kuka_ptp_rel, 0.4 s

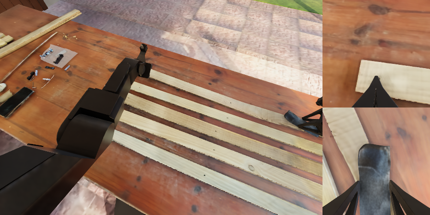R joints -19 57 14 -42 -7 70 3, 462 -561 28, 34 35 -87, 71 -71 -1, 46. L joints 39 0 -16 43 9 -7 -41, 748 104 24, 61 -20 -77, -31 -95 0, 0. Torso joints 50. Base. Camera 220 24 562, 50 0 -87, 0 -100 0

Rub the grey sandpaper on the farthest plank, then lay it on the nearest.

R: PTP_REL {A1 -0.72, A2 0.67, A3 1.45, A4 2.18, A5 1.62, A6 0.14, A7 -1.84}
R: GRIP(39.8)
